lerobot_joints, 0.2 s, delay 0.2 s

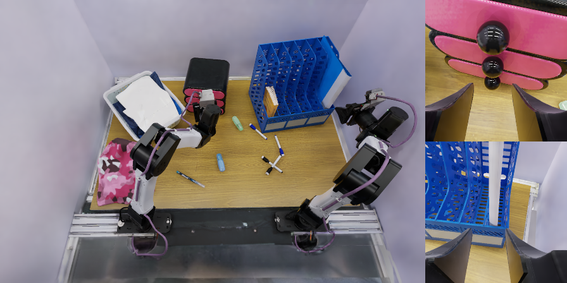R joints -43 92 54 24 -58 -14, 400 -485 216, 95 27 -13, 28 -96 4, 42. L joints -38 118 66 31 -41 -17, 482 70 104, 96 10 -26, 11 -99 4, 49. Camera -170 42 962, 49 0 -87, -1 -100 0
{"right_j1.pos": -43.3, "right_j2.pos": 91.9, "right_j3.pos": 54.1, "right_j4.pos": 24.0, "right_j5.pos": -58.2, "right_j6.pos": -14.2, "right_grip.pos": 50, "left_j1.pos": -37.6, "left_j2.pos": 117.7, "left_j3.pos": 66.4, "left_j4.pos": 30.7, "left_j5.pos": -41.4, "left_j6.pos": -16.6, "left_grip.pos": 58}

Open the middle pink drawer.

{"right_j1.pos": -43.3, "right_j2.pos": 91.9, "right_j3.pos": 54.1, "right_j4.pos": 24.0, "right_j5.pos": -58.2, "right_j6.pos": -14.2, "right_grip.pos": 50, "left_j1.pos": -33.1, "left_j2.pos": 120.5, "left_j3.pos": 71.8, "left_j4.pos": 27.1, "left_j5.pos": -31.5, "left_j6.pos": -13.2, "left_grip.pos": 58}
